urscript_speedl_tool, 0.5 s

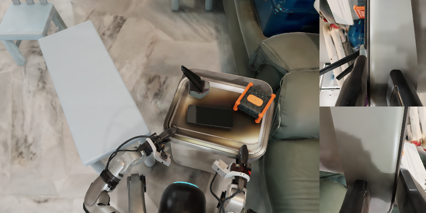R 245 845 290, 28 3 96, 3 -100 3, 19. L 14 843 358, 85 3 53, -3 100 0, 14. Camera 1408, -4 88 48, 100 5 0

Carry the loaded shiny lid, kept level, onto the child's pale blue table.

speedl(in_tool([0.000, -0.004, 0.000, 0.01, 0.01, 0.00]), a=5) # right
rq_move(255) # right
speedl(in_tool([-0.001, 0.003, 0.001, -0.02, 0.00, 0.00]), a=5) # left
rq_move(255) # left
